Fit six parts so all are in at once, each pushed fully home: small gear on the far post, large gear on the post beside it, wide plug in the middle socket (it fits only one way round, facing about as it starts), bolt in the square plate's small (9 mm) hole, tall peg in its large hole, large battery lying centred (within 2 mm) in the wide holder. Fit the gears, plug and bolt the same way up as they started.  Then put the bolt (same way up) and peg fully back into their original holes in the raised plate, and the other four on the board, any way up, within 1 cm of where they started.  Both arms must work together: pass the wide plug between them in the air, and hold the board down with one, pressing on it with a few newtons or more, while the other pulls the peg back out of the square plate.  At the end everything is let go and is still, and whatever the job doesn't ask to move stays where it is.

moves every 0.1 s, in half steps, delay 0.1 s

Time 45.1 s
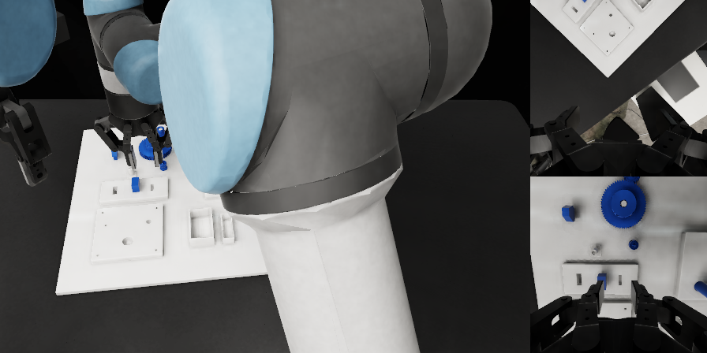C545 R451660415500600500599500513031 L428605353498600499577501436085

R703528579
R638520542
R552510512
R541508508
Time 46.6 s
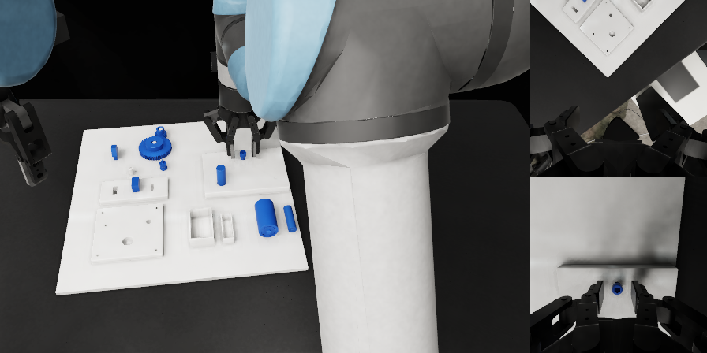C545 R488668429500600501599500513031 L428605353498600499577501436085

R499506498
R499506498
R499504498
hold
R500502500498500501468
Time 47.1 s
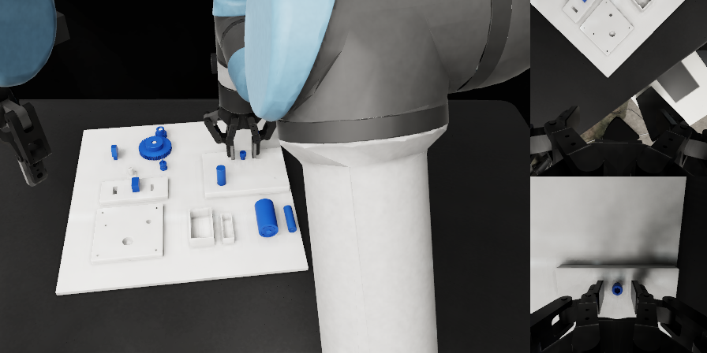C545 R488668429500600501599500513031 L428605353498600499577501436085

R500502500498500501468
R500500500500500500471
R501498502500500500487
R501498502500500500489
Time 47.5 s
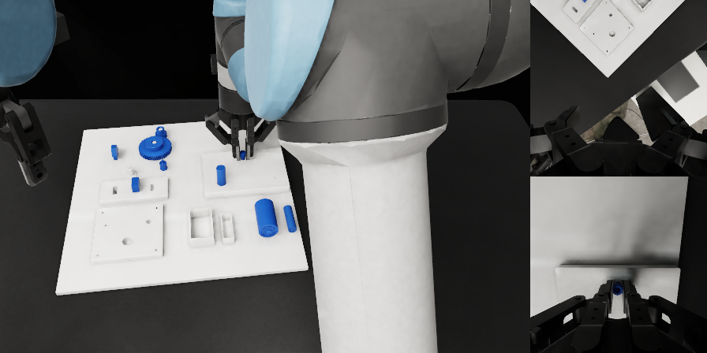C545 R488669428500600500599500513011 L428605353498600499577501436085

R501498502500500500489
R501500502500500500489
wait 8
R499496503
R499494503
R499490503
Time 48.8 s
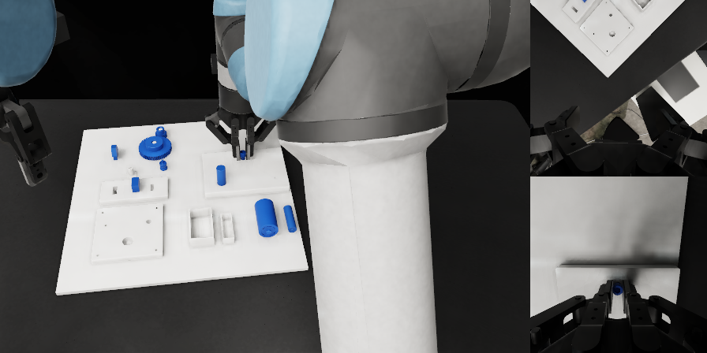C545 R488669429500600499599500513011 L428605353498600499577501436085

R499488503
R499486503
R499484503
R499482503
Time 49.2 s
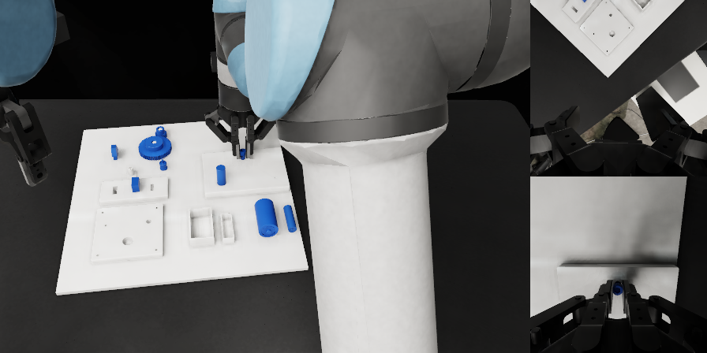C545 R488668429500600499599500513011 L428605353498600499577501436085

R498480501
R498480501
R498480501
R499478503
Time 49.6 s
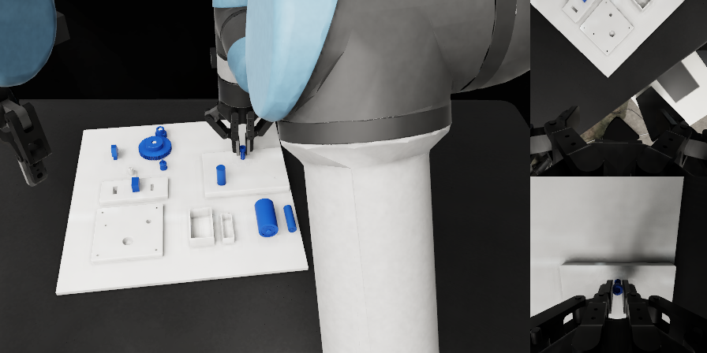C545 R488666429500600499599500513011 L428605353498600499577501436085

R497472503
R492466497
R486462489
R489472490
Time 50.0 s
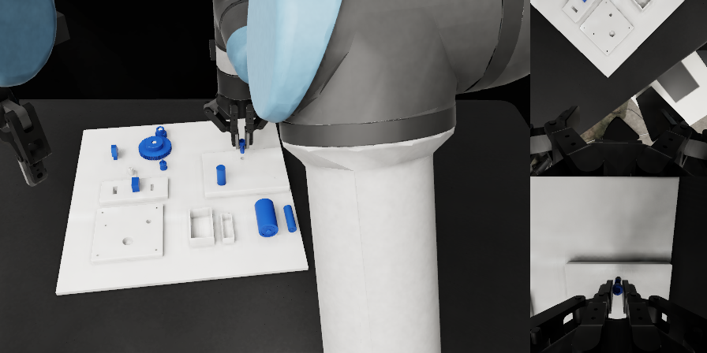C545 R487661429500600499599500513011 L428605353498600499577501436085

R493484494
R497494499
R497494499
R497494499
R497494497
R497496499
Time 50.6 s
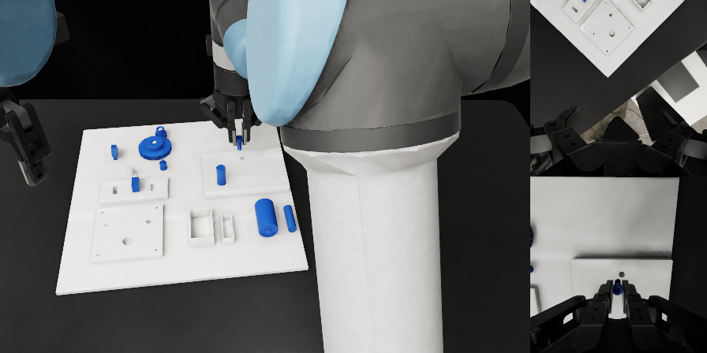C545 R486659428500600499599500513011 L428605353498600499577501436085

hold
hold
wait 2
R475502479
R413502430
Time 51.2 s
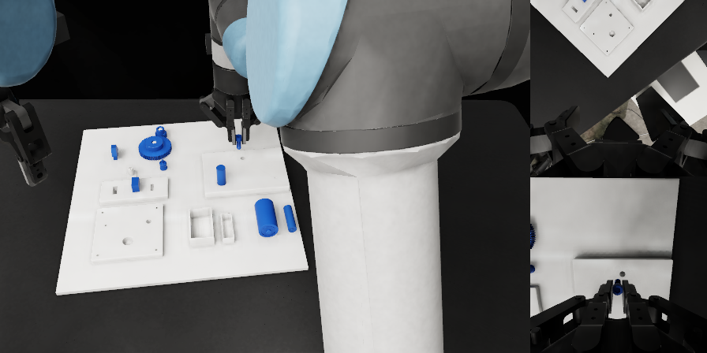C545 R486659428500600500599500513011 L428605353498600499577501436085

R348502365
R316502320
R336502315
R391502363
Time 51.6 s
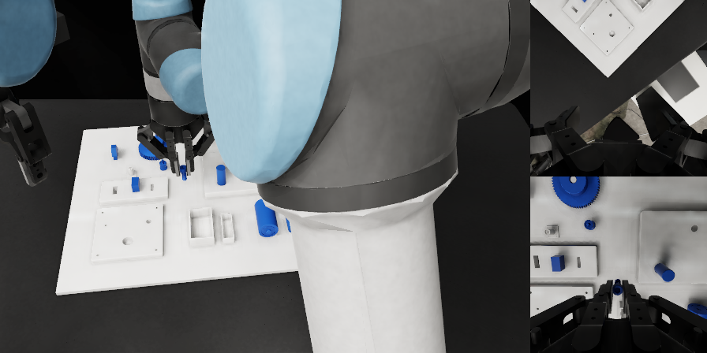C545 R460659403500600500599500513011 L428605353498600499577501436085

R451502432
R490502483
hold
hold
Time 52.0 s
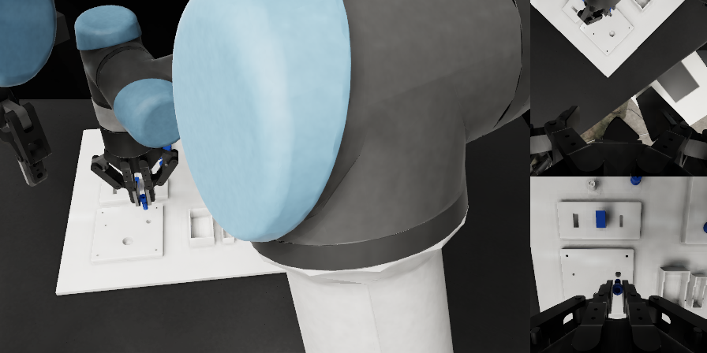C545 R450659391500600500599500513011 L428605353498600499577501436085

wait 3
R504508498
R505516496
R503514497
R502516499
R500518500
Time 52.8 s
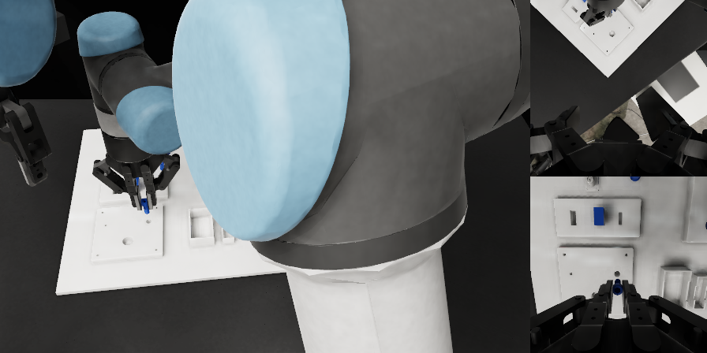C545 R450661390500600500599500514011 L428605353498600499577501436085

R500518500
R500518500
R502518499
R502518499
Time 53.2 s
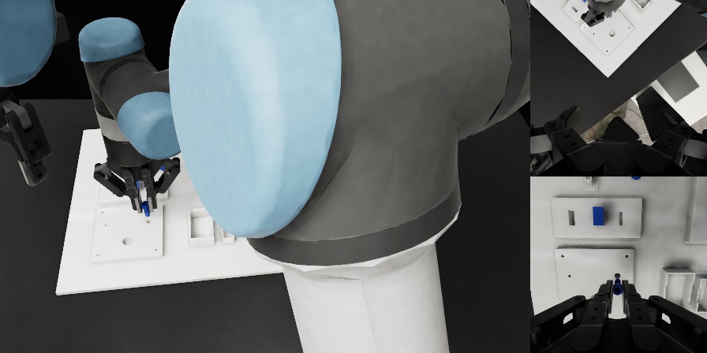C545 R450663390500600500599500513011 L428605353498600499577501436085

R500516500
R501516502
R500514500
R500510500
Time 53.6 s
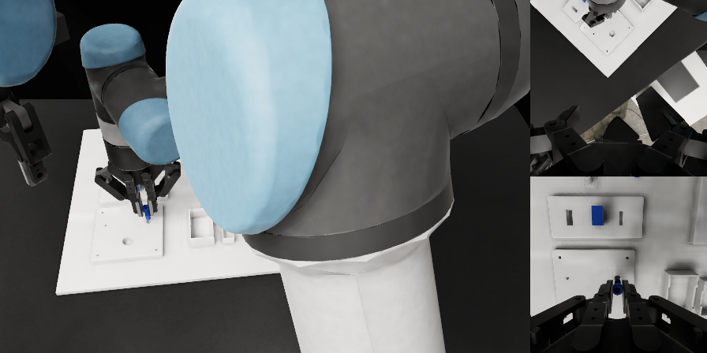C545 R450665390500600500599500513011 L428605353498600499577501436085

R500510500
R500510500
R500510500
R500508500
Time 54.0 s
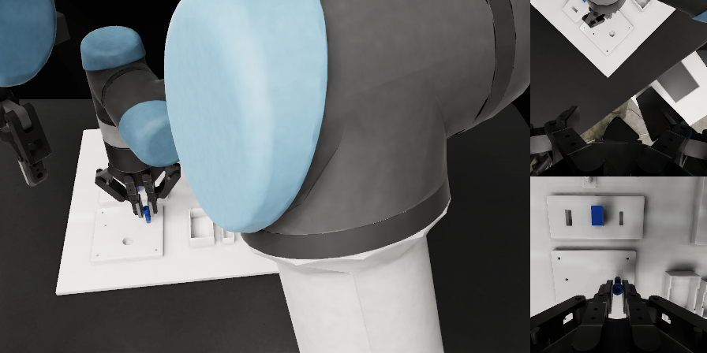C545 R450666390500600500599500513011 L428605353498600499577501436085

R500508500
R502508499
R500508500
R500506500
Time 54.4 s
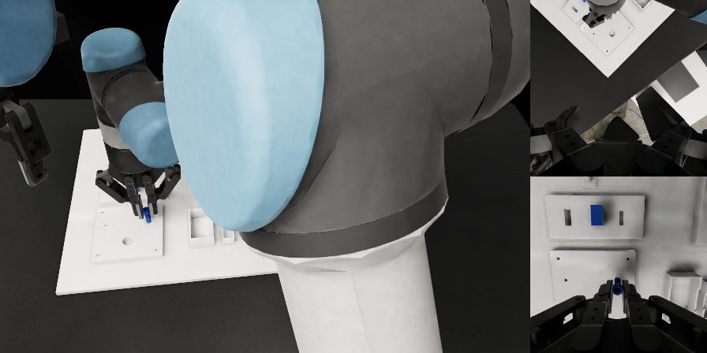C545 R450666390500600500599500513011 L428605353498600499577501436085

R500506500
R500504500
R500504500
R500506500
